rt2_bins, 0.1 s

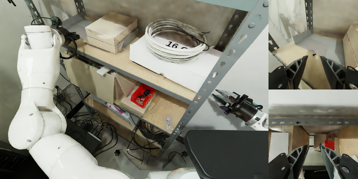R 403 -243 271, 75 67 0, 0 0 -100, 34. L 679 503 417, 90 -1 -44, -1 -100 1, 37. Camera 21 159 800, 61 1 -79, 1 -100 0

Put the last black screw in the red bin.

0 128 128 128 128 128 128 140 133 127 124 128 130 128 165
